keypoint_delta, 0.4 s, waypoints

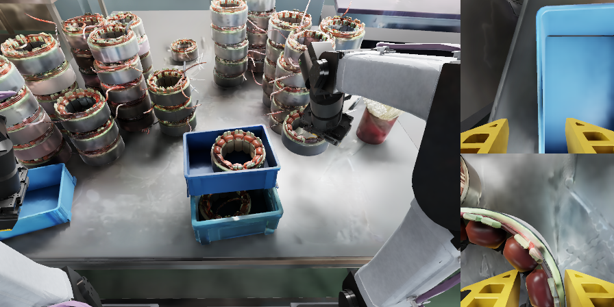R 227 422 447, 33 88 34, 74 -1 -67, 28. L -458 465 259, -37 92 -14, -31 2 95, 39. Camera 556, 0 74 68, 100 1 0

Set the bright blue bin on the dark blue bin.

R500500500522500481480500519 L496540504499497501497501510
